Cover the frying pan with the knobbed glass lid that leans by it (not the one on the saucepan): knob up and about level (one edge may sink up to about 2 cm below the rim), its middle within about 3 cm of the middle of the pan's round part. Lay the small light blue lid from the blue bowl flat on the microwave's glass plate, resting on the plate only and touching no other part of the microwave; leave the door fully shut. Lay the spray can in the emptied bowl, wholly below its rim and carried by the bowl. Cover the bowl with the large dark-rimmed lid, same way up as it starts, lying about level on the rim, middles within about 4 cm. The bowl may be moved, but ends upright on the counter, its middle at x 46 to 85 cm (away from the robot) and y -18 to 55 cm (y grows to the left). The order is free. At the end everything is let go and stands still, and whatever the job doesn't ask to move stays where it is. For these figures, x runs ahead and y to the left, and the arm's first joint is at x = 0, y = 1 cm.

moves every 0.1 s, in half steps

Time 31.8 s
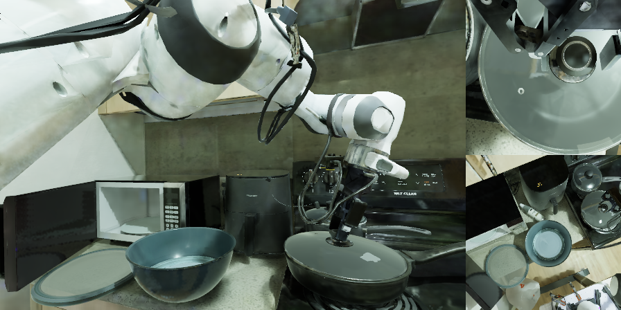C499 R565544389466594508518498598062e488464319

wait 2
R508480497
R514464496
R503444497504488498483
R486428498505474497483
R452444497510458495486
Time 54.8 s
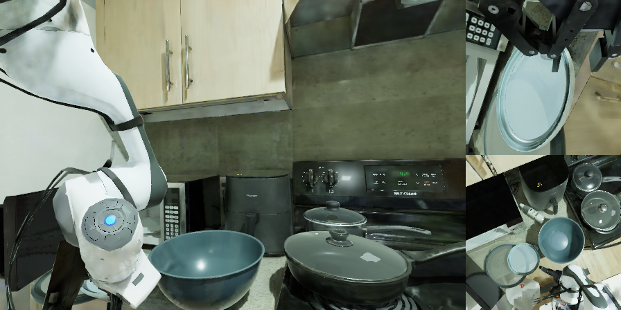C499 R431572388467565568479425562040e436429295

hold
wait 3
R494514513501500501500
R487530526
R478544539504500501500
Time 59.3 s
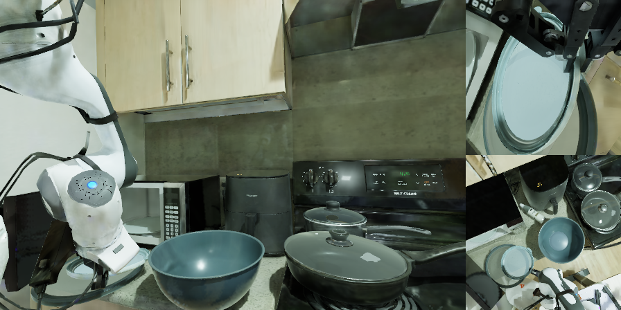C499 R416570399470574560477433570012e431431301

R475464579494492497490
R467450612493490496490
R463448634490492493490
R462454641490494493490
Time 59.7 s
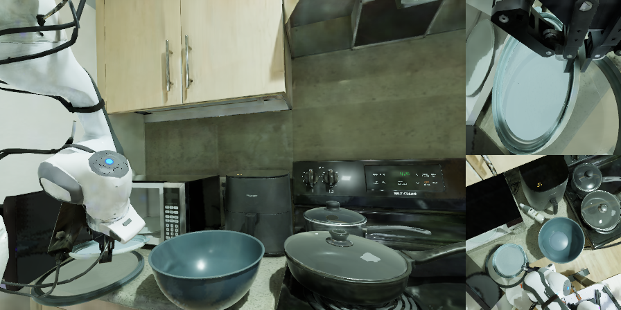C499 R411560412466576556470435570012e430432302

R463468649490500493490
R466480658490506496490
R469498666493516496490
R471510673496522499490
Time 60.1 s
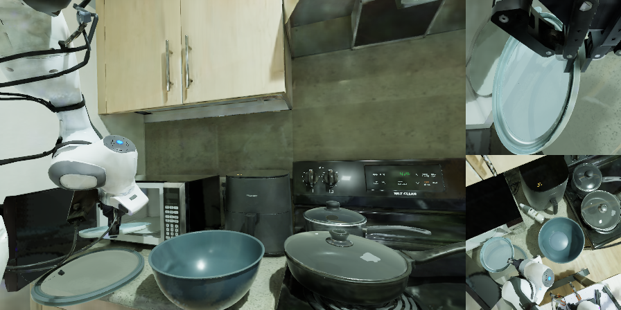C499 R406553432468579553470439573012e428435311

R472526679499528499490
R472534681501532499490
R482542682504534498490
R489544683507532498490
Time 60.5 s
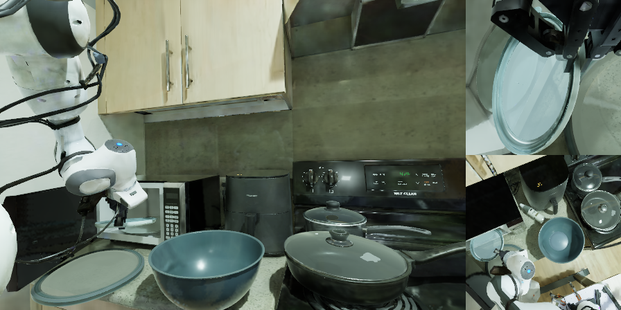C499 R402554455475579556481439577012e424445325

R503546677510528498490
R515546675513524498490
R523546666513520498490
R527546661514516496490
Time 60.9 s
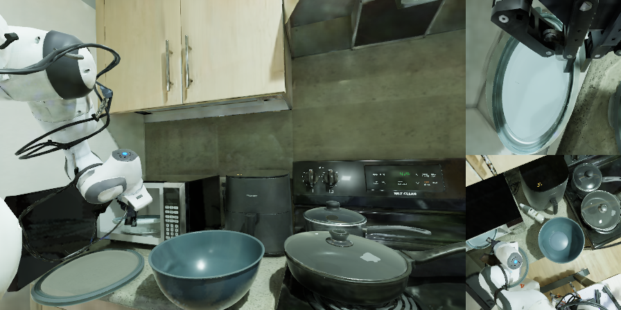C499 R405558476481576562491436576012e419457338

R520544633511512497490
R510544608511508497490
R499544577507502498490
R492542554505500497490
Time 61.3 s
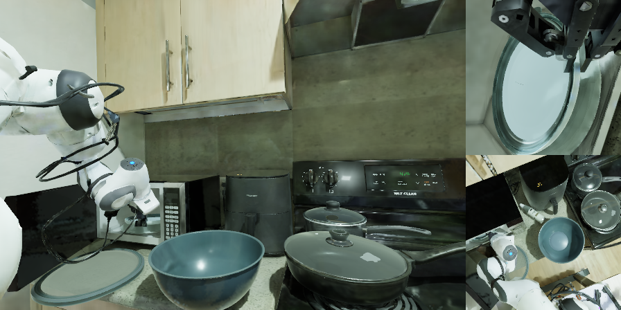C499 R409562489485574566495433574012e417469345

R491532537
R494524527
R495518520
R495514517
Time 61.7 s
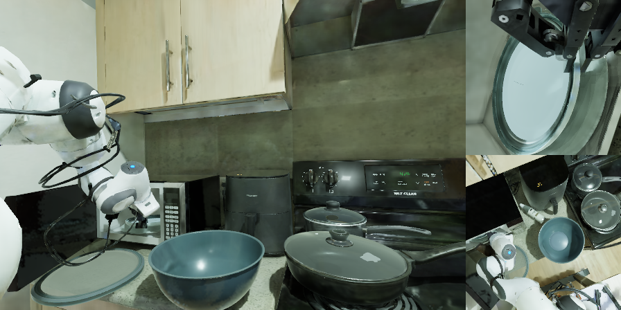C499 R408564491485573566495433574012e417472347

R497514516501500499515
R496516513501500499515
R498516511501498499515
R496514507501498499505
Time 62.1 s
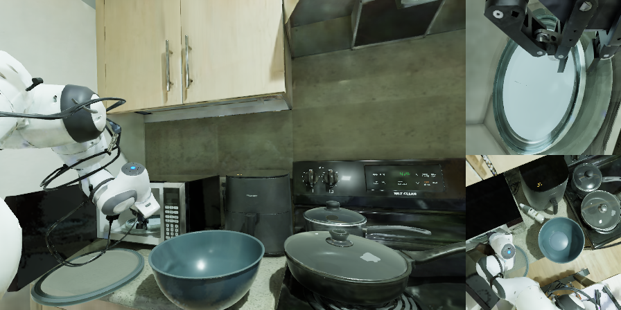C499 R408565492485573567494432573027e416474348

R497510503
hold
hold
R500496497
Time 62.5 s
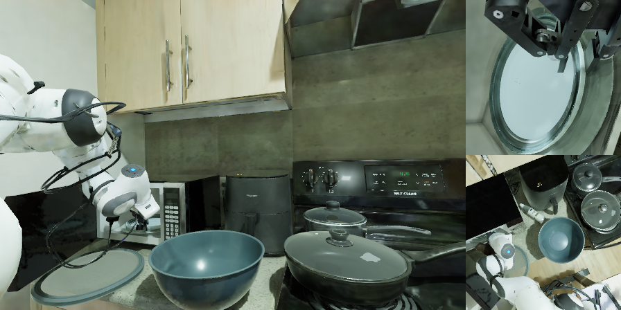C499 R408566493485573567494432573026e416475349

R500498497
R500498497
R500498497
R500498497
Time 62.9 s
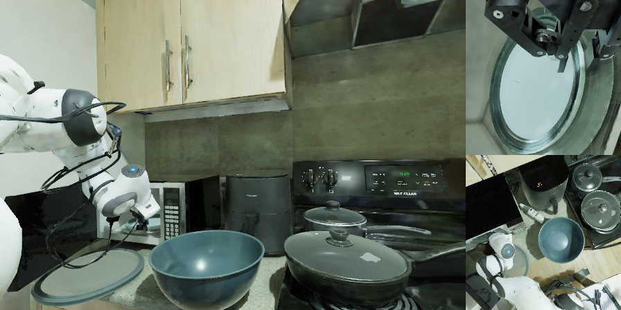C499 R408566493485573567493432573026e416475349

R500498497
R498498496
R498498496
R498498496
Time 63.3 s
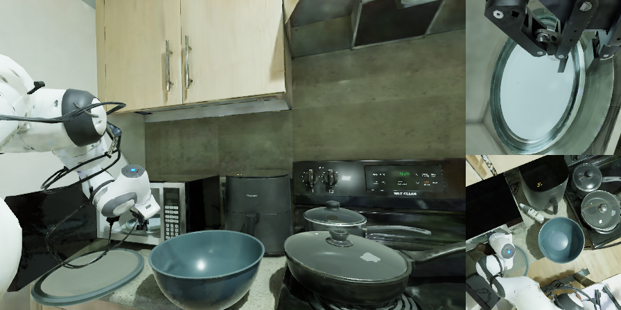C499 R408566493485573567493432573026e416475349

R498498496
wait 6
R501500496
hold
R504490487
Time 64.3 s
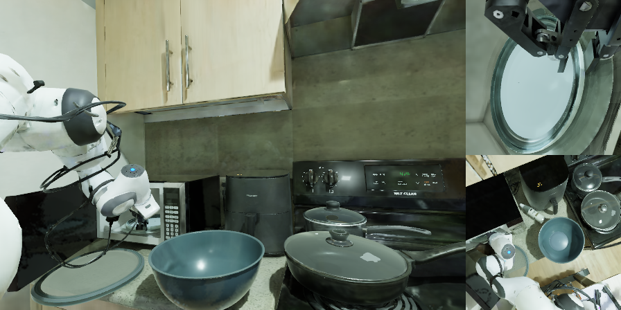C499 R408566493485573567494432573026e416474348

R506480478
R509458460
R512440441
R512438438
